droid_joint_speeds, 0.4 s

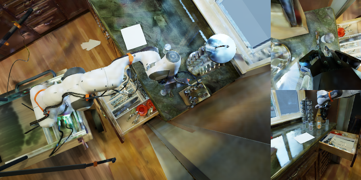R joints -3 41 -5 -63 -12 106 -91, 747 -139 93, -1 -26 -97, -100 4 0, 25. Camera 498 -214 1247, 4 10 -99, 93 -37 0

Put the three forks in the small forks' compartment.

[0.00, 0.05, 0.00, 0.01, -0.01, 0.04, 0.02, 0.72]
